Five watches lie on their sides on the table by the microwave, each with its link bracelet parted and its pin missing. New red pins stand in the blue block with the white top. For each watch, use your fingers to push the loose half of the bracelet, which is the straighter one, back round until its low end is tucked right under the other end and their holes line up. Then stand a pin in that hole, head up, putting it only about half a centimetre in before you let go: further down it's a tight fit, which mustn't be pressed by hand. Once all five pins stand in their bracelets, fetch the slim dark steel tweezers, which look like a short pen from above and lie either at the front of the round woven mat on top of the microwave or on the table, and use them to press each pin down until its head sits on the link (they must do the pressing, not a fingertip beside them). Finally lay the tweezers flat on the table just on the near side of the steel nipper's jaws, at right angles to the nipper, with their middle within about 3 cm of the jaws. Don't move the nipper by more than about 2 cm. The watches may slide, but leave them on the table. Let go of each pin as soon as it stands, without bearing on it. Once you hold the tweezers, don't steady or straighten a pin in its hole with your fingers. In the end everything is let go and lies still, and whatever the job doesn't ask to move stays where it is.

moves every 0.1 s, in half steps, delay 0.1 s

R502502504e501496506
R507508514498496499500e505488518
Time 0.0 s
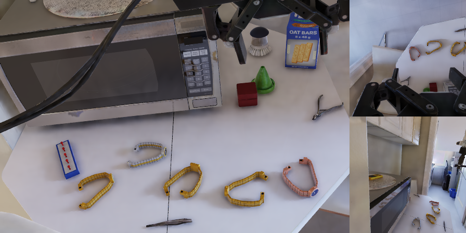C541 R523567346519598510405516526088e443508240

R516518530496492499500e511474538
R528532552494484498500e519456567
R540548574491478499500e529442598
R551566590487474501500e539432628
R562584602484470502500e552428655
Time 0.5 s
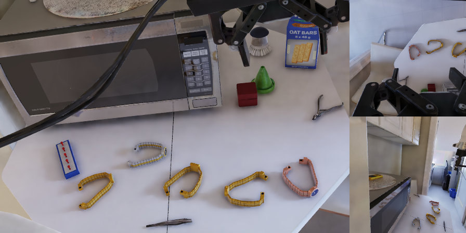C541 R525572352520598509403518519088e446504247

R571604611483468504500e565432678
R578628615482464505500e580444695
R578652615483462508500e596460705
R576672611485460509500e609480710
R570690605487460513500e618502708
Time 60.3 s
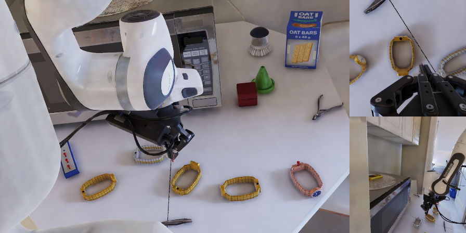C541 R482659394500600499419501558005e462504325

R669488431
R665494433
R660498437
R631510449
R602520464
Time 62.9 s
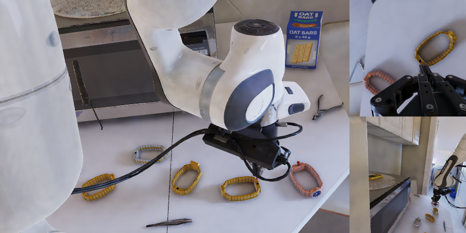C541 R521662380500600500417500556005e477506325

R502514501
R502514501
R503510502
R503508502
R503506502
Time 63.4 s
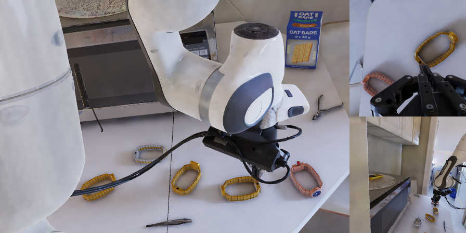C541 R520663379500600500417500556005e477506326

R503506502
R502506501
R502504501
hold
hold
hold
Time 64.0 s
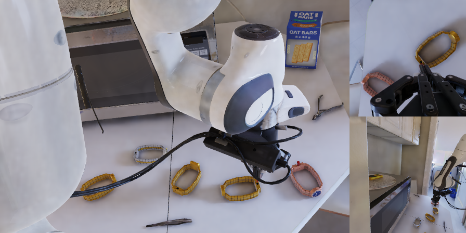C541 R521664380500600500417500556005e477507326

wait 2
R501502498
R501506498
R503508499
R502510501
R502510501
R501510503
R501508503
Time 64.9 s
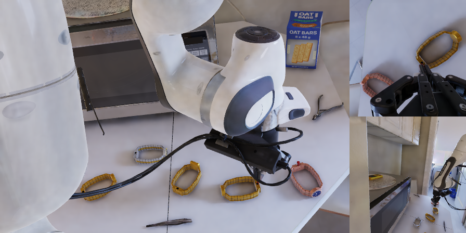C541 R521665380500600500417500556005e478508327

R501504503
hold
hold
hold
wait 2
R500502500500502500514
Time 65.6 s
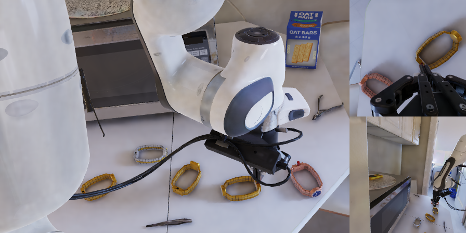C541 R521666380500600500417500556005e478508328

R500502500500500500513
R500502500500500500512
hold
hold
hold
